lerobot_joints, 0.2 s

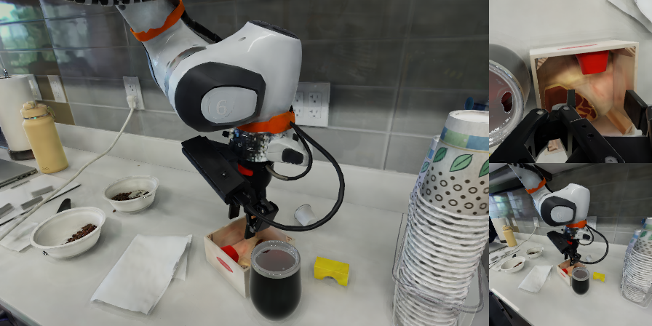R joints -27 1 16 -147 24 146 -9, 441 -59 111, 4 23 -97, 39 89 22, 50. Camera 68 -319 441, 76 51 -41, 54 -84 -4
{"j1.pos": -27.5, "j2.pos": 1.0, "j3.pos": 15.7, "j4.pos": -147.0, "j5.pos": 23.6, "j6.pos": 145.6, "j7.pos": -9.1, "grip.pos": 59}

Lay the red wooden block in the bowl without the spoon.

{"j1.pos": -26.6, "j2.pos": -0.2, "j3.pos": 16.2, "j4.pos": -150.7, "j5.pos": 29.6, "j6.pos": 149.0, "j7.pos": -19.7, "grip.pos": 60}
